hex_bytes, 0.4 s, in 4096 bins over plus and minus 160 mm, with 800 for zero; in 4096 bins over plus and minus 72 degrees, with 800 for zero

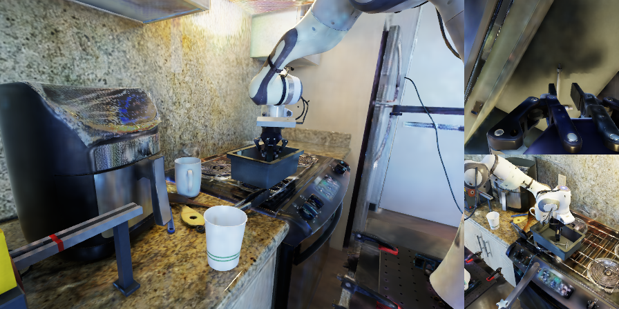R 161 249 881, 1 100 -1, -99 1 13, 23. Camera 319, 1 25 97, 100 -3 0

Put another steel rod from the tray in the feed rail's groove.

7FF8018BF800800800B9D
